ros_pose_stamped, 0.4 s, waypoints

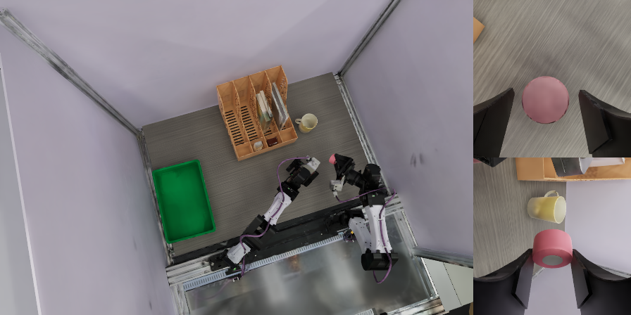R 288 -295 217, 75 50 -44, 50 1 87, 44. L 305 -171 84, 44 -67 -60, -84 -54 0, 77. Camera 175 221 1534, 19 -6 -98, -30 -95 0
right_pose: {position: {x: 0.2878, y: -0.2953, z: 0.2167}, orientation: {x: 0.496, y: 0.687, z: 0.498, w: 0.184}}
right_gripper: {position: 0.0438}
left_pose: {position: {x: 0.3046, y: -0.1709, z: 0.0841}, orientation: {x: 0.786, y: -0.427, z: 0.393, w: 0.213}}
left_gripper: {position: 0.0774}

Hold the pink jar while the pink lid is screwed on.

right_pose: {position: {x: 0.2886, y: -0.2949, z: 0.2162}, orientation: {x: 0.493, y: 0.687, z: 0.500, w: 0.186}}
right_gripper: {position: 0.0000}
left_pose: {position: {x: 0.3055, y: -0.1731, z: 0.0863}, orientation: {x: 0.786, y: -0.424, z: 0.397, w: 0.214}}
left_gripper: {position: 0.0727}
